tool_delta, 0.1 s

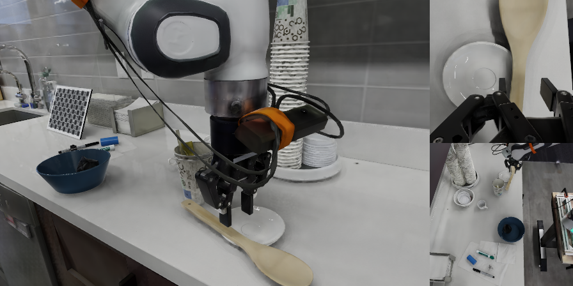R 21 266 406, -2 100 0, -76 -1 -65, 45. Camera 341, -2 33 94, 100 6 0

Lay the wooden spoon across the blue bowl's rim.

R497497533501501502499
